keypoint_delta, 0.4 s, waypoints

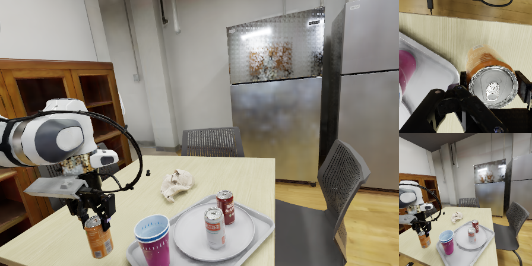R -325 355 483, -1 100 -2, -97 -1 23, 59. Camera 490, -3 25 97, 99 11 0

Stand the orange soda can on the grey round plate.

R542381518466499515543501494
